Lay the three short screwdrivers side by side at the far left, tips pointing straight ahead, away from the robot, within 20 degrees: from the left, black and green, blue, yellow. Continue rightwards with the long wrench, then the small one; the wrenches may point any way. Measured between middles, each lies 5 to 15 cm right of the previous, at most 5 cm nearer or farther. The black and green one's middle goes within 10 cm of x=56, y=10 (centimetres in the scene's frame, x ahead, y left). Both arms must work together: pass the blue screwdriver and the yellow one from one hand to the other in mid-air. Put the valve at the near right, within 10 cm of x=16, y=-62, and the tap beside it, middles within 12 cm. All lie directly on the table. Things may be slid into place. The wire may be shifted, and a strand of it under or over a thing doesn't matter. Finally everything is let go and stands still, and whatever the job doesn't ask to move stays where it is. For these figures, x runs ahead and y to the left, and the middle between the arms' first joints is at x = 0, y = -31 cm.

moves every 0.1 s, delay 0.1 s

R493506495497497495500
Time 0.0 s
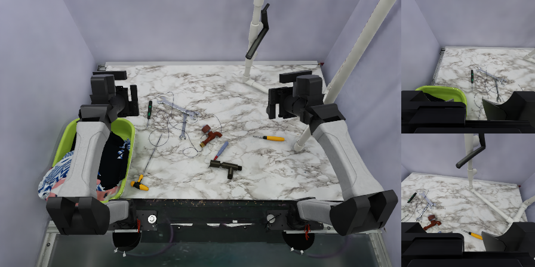C562 R566685376481565573597504522073 L431684376500566575600498502073

R486512490494493491500
R470526476487484480494
R460541465480477470494
R454555454473469464493
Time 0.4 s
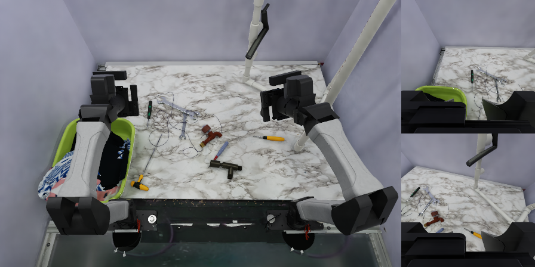C562 R554687372478571567593494537064 L431684376500566575600498502073

R456562448470466460500
R462561446470463462493
R463557446470460464500
R464551447470458470493
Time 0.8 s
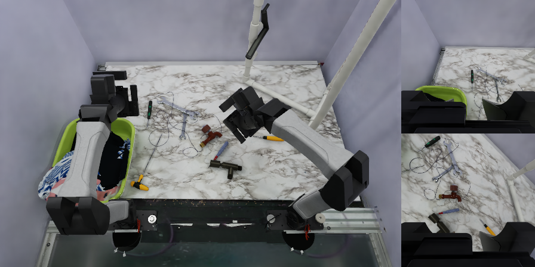C562 R534705357485592535565482574058 L431684376500566575600498502073

R463547449470457475500
R472537457474465482500
R482527465478472488500
R496514477485484493500
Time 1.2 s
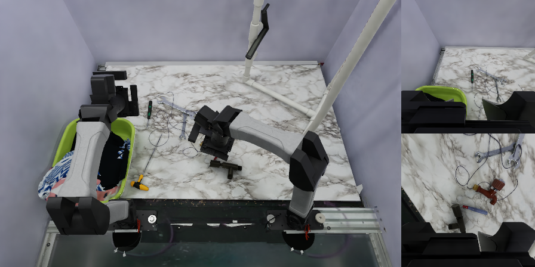C562 R521717346495599510531492595055 L431684376500566575600498502073

R503506487491491495500
R506503492494495496500
R506504494495497496500
R505504495496498496500
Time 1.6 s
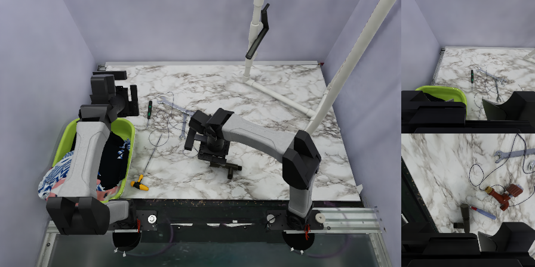C562 R520719343497600503522497598055 L431684376500566575600498502073

R505505495496499497500
R504505496497499497500
R503504497498499498500
R502503498
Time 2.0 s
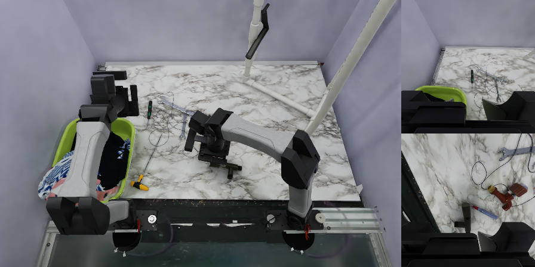C562 R521719342499600501521499598055 L431684376500566575600498502073

R501502499
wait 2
R499508500
R498515501
R495530502500499500500
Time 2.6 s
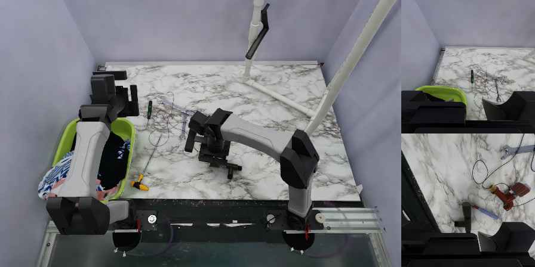C562 R521720342500600500520500598055 L431684376500566575600498502073

R492543503500498500500
R491545504
R490541505502498502500
R489528505503498504500
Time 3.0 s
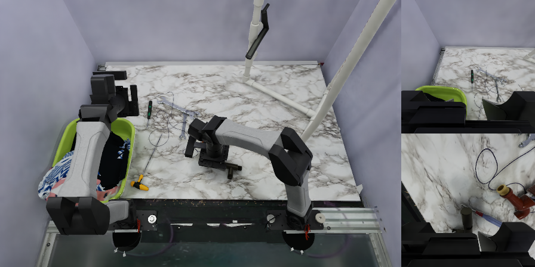C562 R522732341504600497520502598055 L431684376500566575600498502073

R489518505503499505500
R490509505503499504500
R492506503502499503500
R495504501
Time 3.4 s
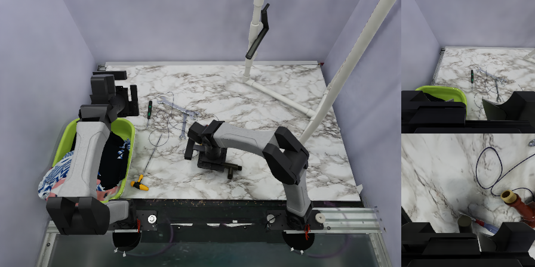C562 R520737342501600499519501598055 L431684376500566575600498502073

R496503500
R497503500
R497503500
R498503500
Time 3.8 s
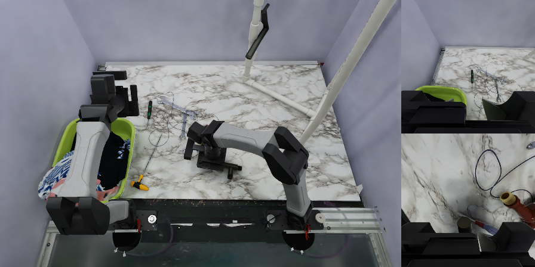C562 R520737343501600499519500598055 L431684376500566575600498502073

R499502499
R500501499500500500460
R500500500500500500460
R500500500500500500460
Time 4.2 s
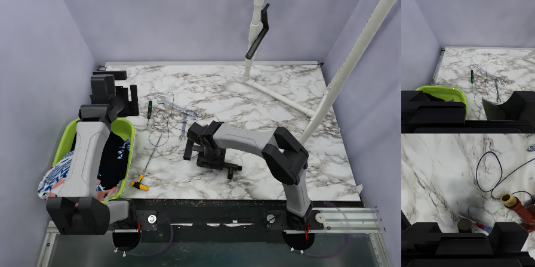C562 R519738342500600499518501598026 L431684376500566575600498502073

R501500500500500500475
R501500501501500500475
R501500501501500500475
R500492501
R500484501502500502490
R498465503503500504490
R497446504505500506490
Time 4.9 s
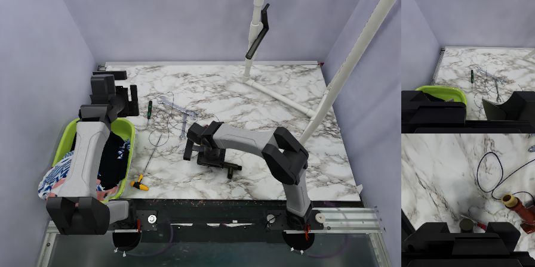C562 R519738342500600499518501598025 L431684376500566575600498502073

R495439505506500507490
R495439505507500508490
R497454503505500505490
R502471500503500502490
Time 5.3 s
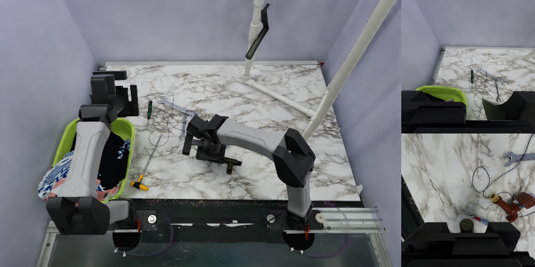C562 R517725344494600504518497598025 L431684376500566575600498502073

R504481499
R503483499
R502483500
R502483501
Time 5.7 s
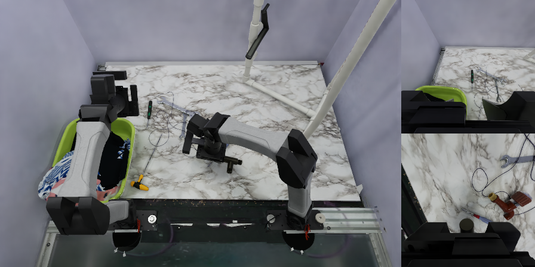C562 R517725343495600503518498598025 L431684376500566575600498502073

R501484502
R499485503503501502490
R498489503502501502490
R499496501
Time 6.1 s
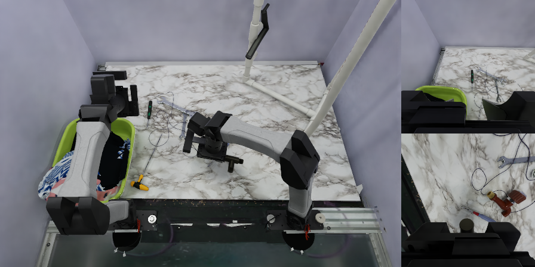C562 R517720344493600505518496598025 L431684376500566575600498502073

hold
R501504499
R501503499
R501503499
R501503499
R501503499
R501503499
R501503499
R501503499
R501503499
R511503499 L501507506497500500500
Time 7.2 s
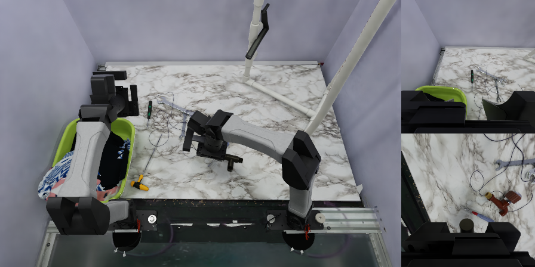C562 R517720344493600505518496598025 L431684376500566575600498502073

R522503499 L503514513493500500500
R546501498499499499490 L506533529485500500491
R563495500500499500490 L509550540477500500491
R576491502501498501490 L513564546471500500491
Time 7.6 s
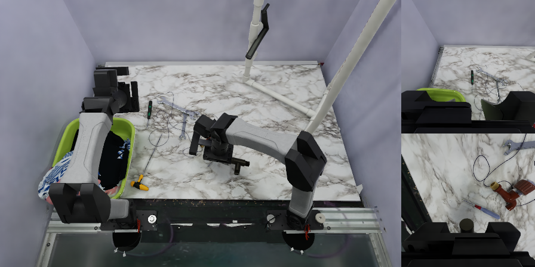C562 R530723341498600502520499598025 L432690385500572569600498501061

R579492502501497501490 L513570544467499500495
R579496501500495500490 L512566540468498500489
R580499499499494499490 L511562536469498501500
R578503498498493499490 L509548522474498501493
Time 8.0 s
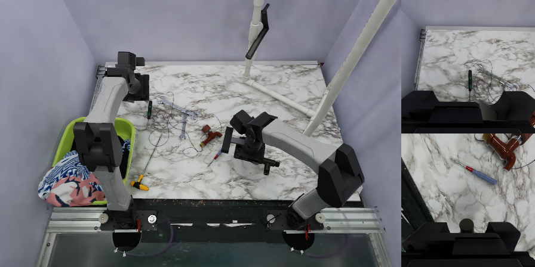C562 R555721341498600502524498597025 L436709403501588547600498501050

R575505497498492499490 L507537508477499501500
R553519499498491499490 L504521491483499501500
R534532501499490499490 L502510485488499501500
R513541504500490500490 L501507483491499501500
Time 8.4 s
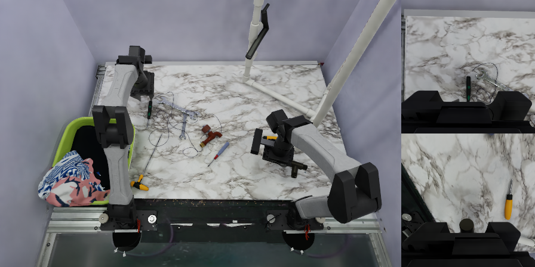C562 R579724338500600499526501597025 L438719411501595533600498501045

R503542510502492501490 L501506487493499501500
R498532515504495502490 L502506491495499501500
R497523517505497502490 L501505494496499501500
R497512516505498502490 L501505497
